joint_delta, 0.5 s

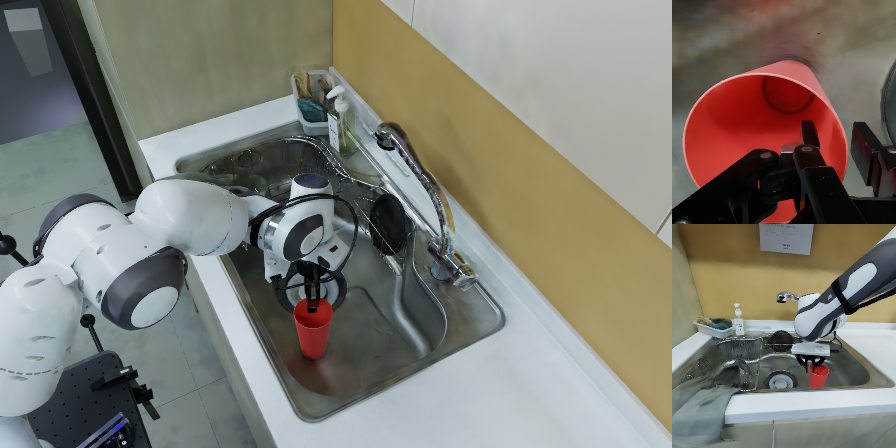R joints 10 36 8 -102 -14 129 51, 597 167 -60, -11 -14 -98, 40 90 -17, 26. Camera 273 -499 1059, 33 57 -75, 87 -49 1

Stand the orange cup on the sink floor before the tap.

R501498498487495527505474
